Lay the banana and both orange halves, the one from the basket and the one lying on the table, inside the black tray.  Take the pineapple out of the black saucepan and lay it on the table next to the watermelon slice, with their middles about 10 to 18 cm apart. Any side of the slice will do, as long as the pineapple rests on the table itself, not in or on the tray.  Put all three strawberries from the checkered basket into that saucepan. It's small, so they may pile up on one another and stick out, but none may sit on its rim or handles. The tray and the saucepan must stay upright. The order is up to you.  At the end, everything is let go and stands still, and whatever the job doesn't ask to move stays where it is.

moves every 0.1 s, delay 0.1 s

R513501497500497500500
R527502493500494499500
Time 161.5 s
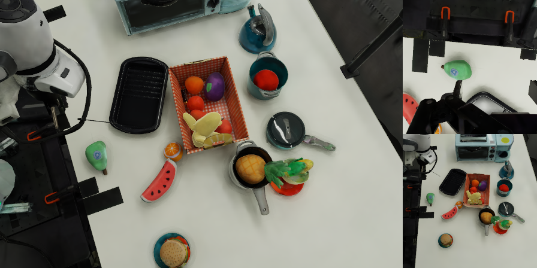C573 R413686319481598491456500590089e324578278

R541503490501491499500
R551503487501489499500
R552503487500489500500
R554503487500488500500
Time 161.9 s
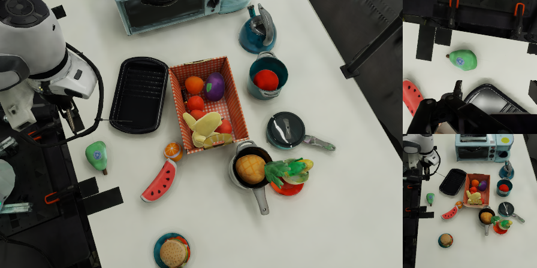C573 R423687317484598491448499585089e330577280

R555504487500487500500
R557504487500486499500
R558504486500486499500
R558503486500486499500
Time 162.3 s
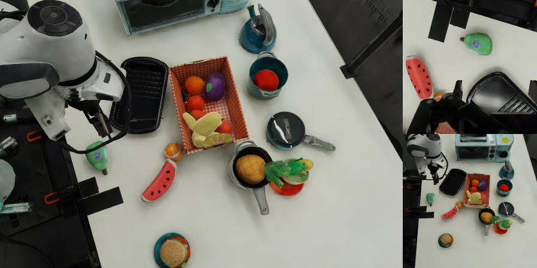C573 R437688313487599491437499578089e341575284

R558503486499487499500
R544502489499490499500
R544502489499490499500
R546502489499489499500
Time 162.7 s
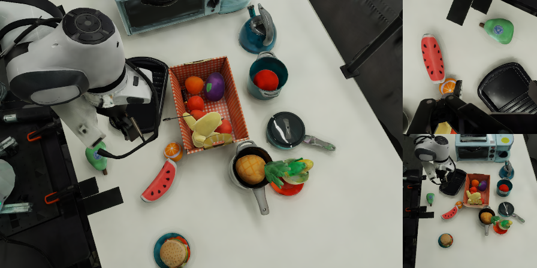C573 R449690311488599490430499572089e351575287

R552502487500488499500
R542501488500490499500
R545503487500490499500
R547503488500489499500
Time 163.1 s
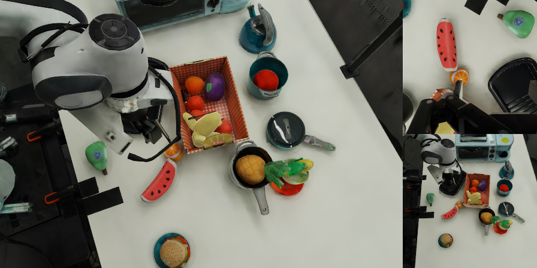C573 R459691308490599490423499564089e359576289

R553502488500488498500
R542502490500491499500
R544502490500490499500
R547503490501489499500
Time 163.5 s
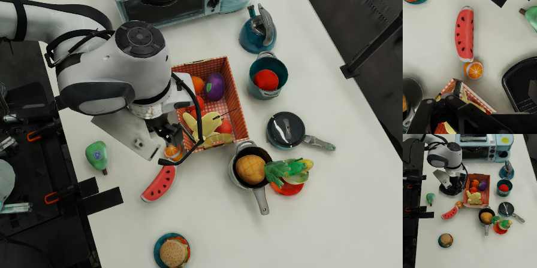C573 R472692305493599489417500556089e368578292

R553502489501488499500
R543502492501491499500
R545503492502491499500
R547503493502490499500
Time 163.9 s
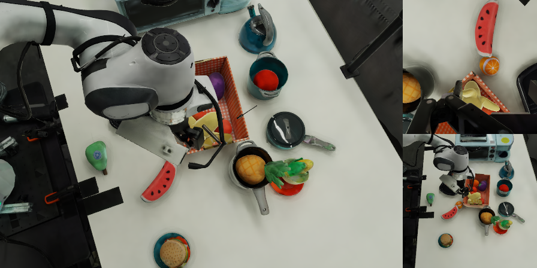C573 R483693301495599488412502547089e377581294

R552503492503488499500
R543502493502491499500
R545503493502491499500
R547503493502490499500
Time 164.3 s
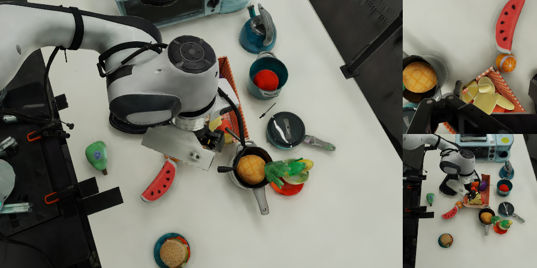C573 R494694299497599488407502538089e385585295

R553502492503488499500
R543501494503491499500
R544502493503491499500
R546503494502490500500
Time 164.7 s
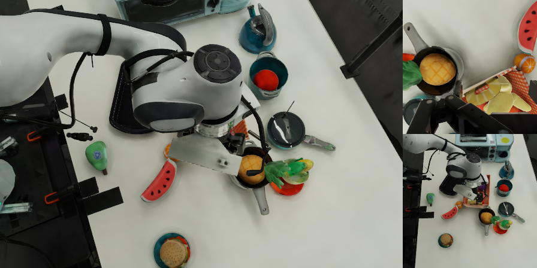C573 R506695296500599489404503529089e393590296

R551502494503488499500
R541501496502491500500
R542502495503491501500
R545502494503490501500
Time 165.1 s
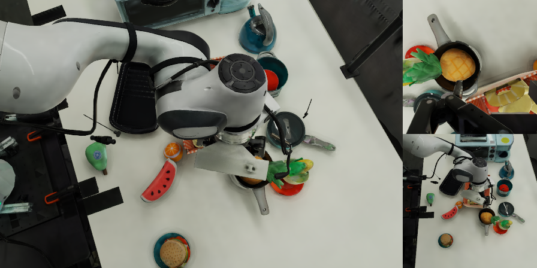C573 R517696293503599489402505519089e400596296

R551501494503488500500
R541501495503491500500
R540502495503491500500
R538502496503491501500
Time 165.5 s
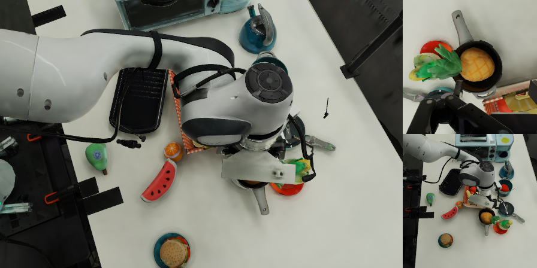C573 R528697290505599490401506510089e408604295

R538500497503491501500
R536500498503492500500
R529500499503494500500
R525500499503495500500
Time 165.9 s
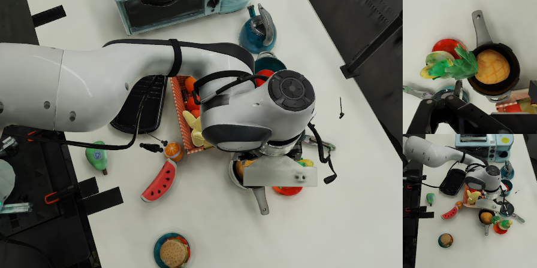C573 R536698289505599491400506503089e413611293

R521498500503496500500
R519497500503496500500
R517497500503496500500
R515497500503496500500
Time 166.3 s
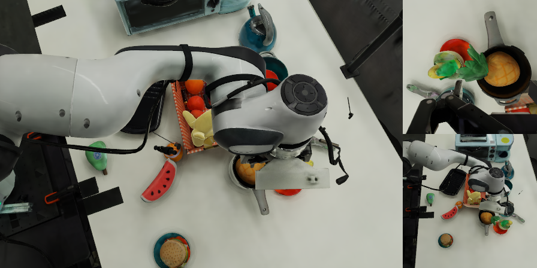C573 R541699287506599491400506499089e418617292

R515498500503496500500
R514498501503497500500
R511498501503498501500
R508498502503498501500
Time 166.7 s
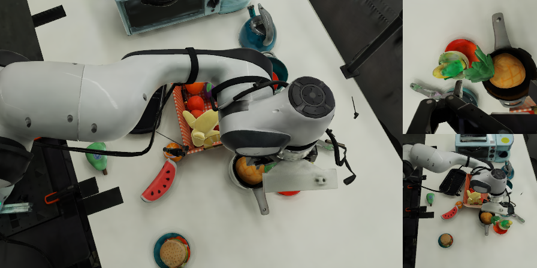C573 R544699287506599491400506496089e420621292

R506497502503498500500
R505497502503499500500
R504496502503499500500
R503496502503499500500
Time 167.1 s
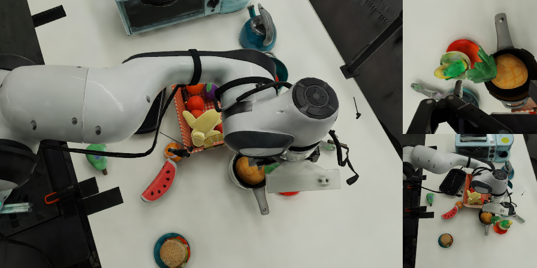C573 R544699287506599492400506496089e421623291

R503497501
R502498501
hold
hold
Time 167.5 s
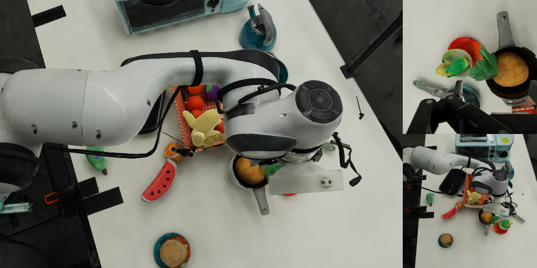C573 R545698287506600494400506495089e421625291

hold
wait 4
R503508499496504499500
R507516498492507498500
R508528499491508497500
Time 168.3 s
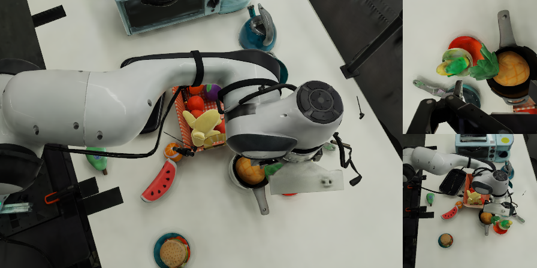C573 R545699288506600494400506496089e422626291

R510537498491506497500
R510539497493504497500
R509537493494503497500
R508531490495503497500
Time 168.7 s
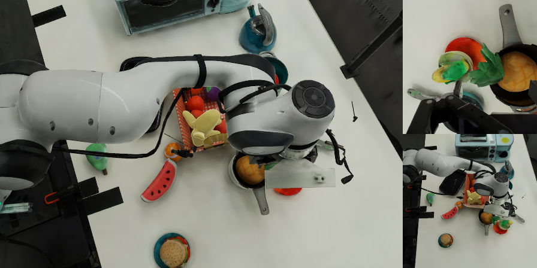C573 R546709289506599490400506500089e423630293

R508527490496502497500
R507519492496502497500
R506512493496502497500
R505505493496502497493
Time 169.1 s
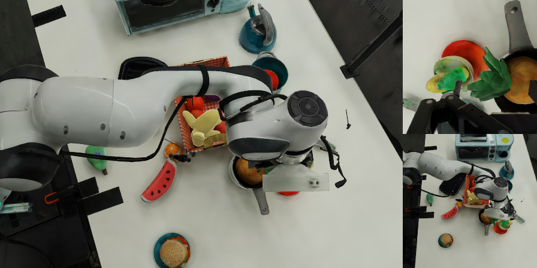C573 R547718288506599489400506501089e424634293

R505501493497502497493
R504499494497501497484
R503499494497501497490
R496492495497501498485
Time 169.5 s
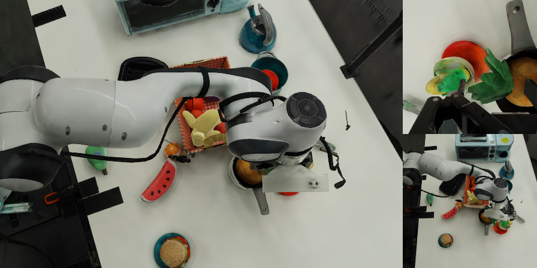C573 R547719288506599489400506501076e424634293

R489485496497502498494
R479479498497502499490
R471473501497501499500
R465473502498501500490
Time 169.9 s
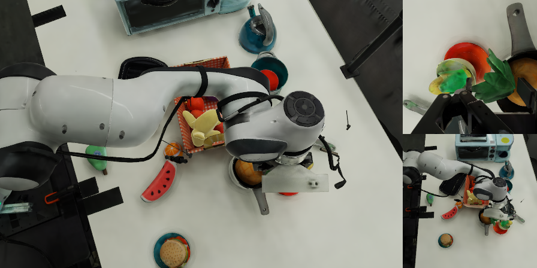C573 R547716287508599488400509501060e423629293

R461476502498501500494
R459485499498501501485
R458494497498501501490
R460503496498501501486
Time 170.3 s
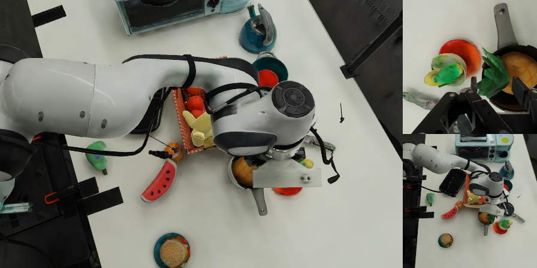C573 R541711289509599488400509501048e418619294

R462508495498501500494
R470506496497501500486
R476503497497501500490
R482499498498501500464
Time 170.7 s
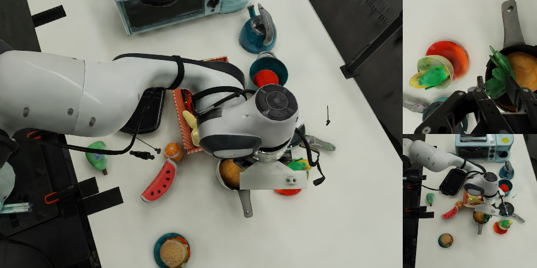C573 R534713288508599488400508501029e415613294

R485498499498501500471
R487499498498501500474
R489501498498501500478
R491502498498501500480
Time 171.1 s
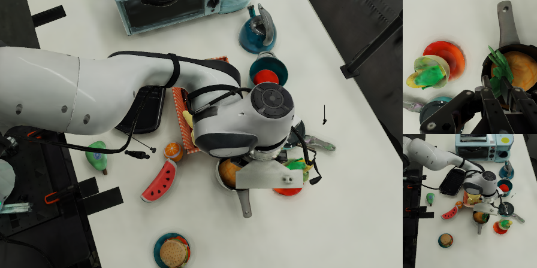C573 R533711288508599487400508501018e413610295

R493504498499501500482
R496504498499500500484
R497505498500500500486
R498505499500500501487
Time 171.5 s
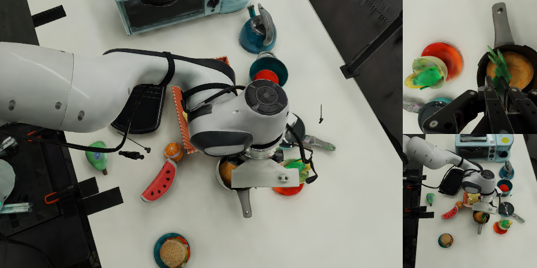C573 R531711288509599486400509502013e412609295

R499505499500500501487
R500505499500500501488
R500505499
R500506499
R500506499
R501506500
R500500499
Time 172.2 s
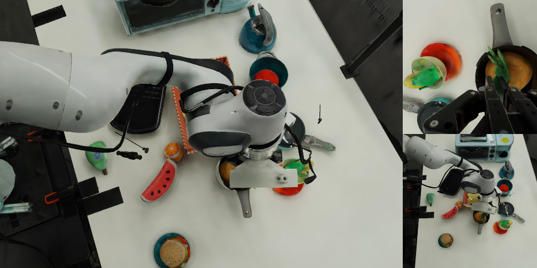C573 R530711288509599486400509502011e411608295

R498495498
R499476497
R501459496
R501441496500500501490
R501429498500500502492
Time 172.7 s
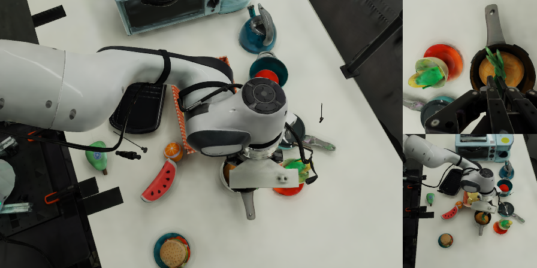C573 R530706287509599486401510502008e410606295

R501432500500500502493
R502440501500499502493
R502462501
R502480501500498503493
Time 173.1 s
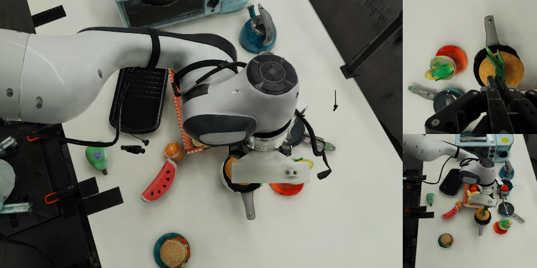C573 R530686286510598485401511503007e406601294

R502492501500498503493
R502496501500498503493
R503496501500498503493
R503496501500498502493
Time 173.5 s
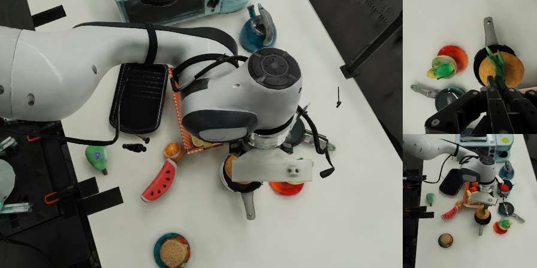C573 R530685286509598485401510503007e405601294

R506496501
R507496501
R507496501
R506497501
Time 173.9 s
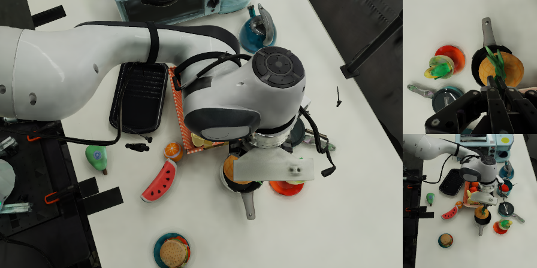C573 R530685287508599485400508502007e406601294

R504498500
hold
hold
hold
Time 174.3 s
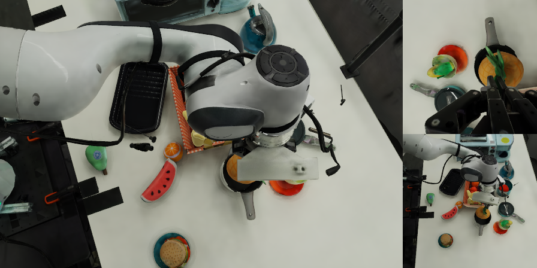C573 R531684286508599485400509502007e407602294

hold
R498500501
R498500501
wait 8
R495495499502502500493
R492490498502503500493
R483481490504507499493
R474474483506510498493
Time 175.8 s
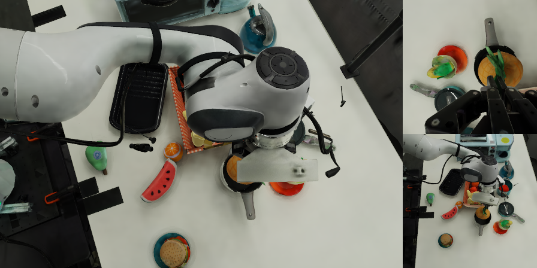C573 R531683286508599486400509503007e405600293

R465479476507512498493
R459486471508513497493
R461495473507512497493
R460502474507512497493
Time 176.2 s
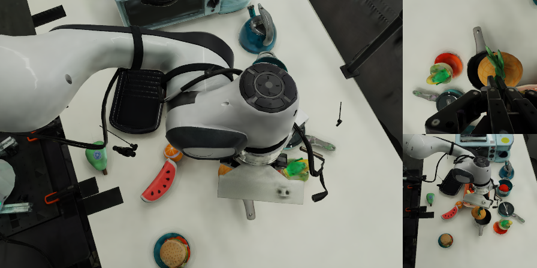C573 R523678279508599490401509512007e399595290

R460506474507513496493
R464506477507512496493
R463508476507512496493
R462509475507513496493
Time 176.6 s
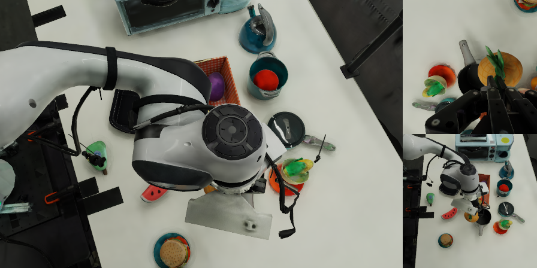C573 R513680270509599495403510523007e391588287

R467508478506512496493
R470516480505510496493
R473524483505509496493
R479523487504507497493
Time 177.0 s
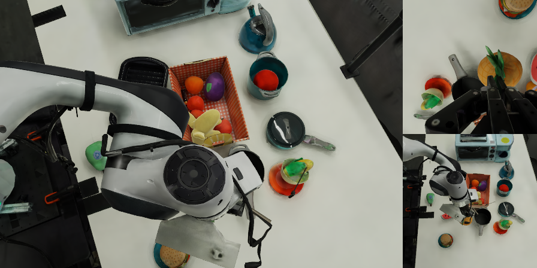C573 R504684263511599499406511533007e384584285

R485530491502504497493
R491533494501502497493
R496529497
R499528498
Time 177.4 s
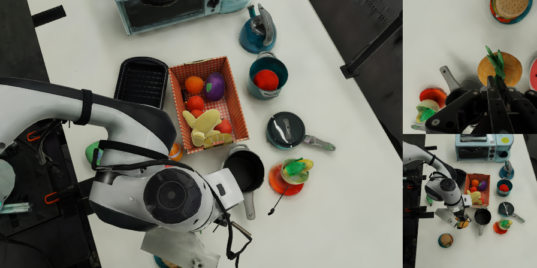C573 R497695260512599501408511537007e383584284

R503526497
R506524497
R507519497
R508516498
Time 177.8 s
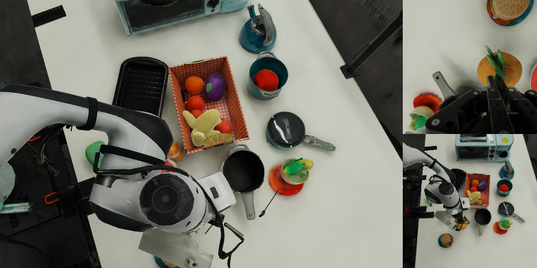C573 R496701260512599501408511537007e384584284

R508514498
R508513498
R508512498
R508512498
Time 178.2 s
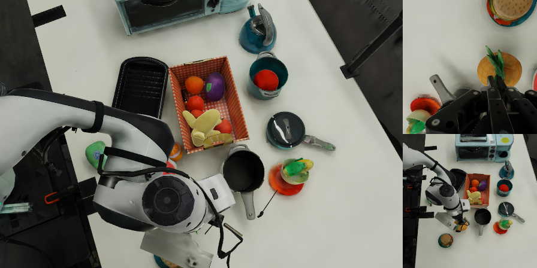C573 R496705260512599501408511537007e386585284

R508511498
R507511498
R507509497501500498540
R507506497501500498540
